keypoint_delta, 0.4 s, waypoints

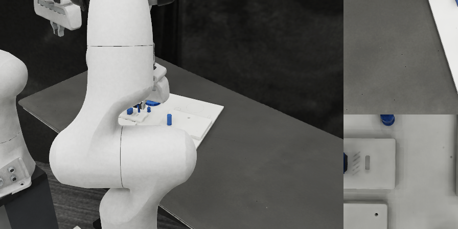R -106 740 1133, 1 100 -2, 91 -1 -41, 11. L -356 550 1263, -4 100 -3, 73 1 -68, 0. Camera 840, 0 57 82, 100 0 0

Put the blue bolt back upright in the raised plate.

R645498553501498471481498480 L500500500500500501500500501
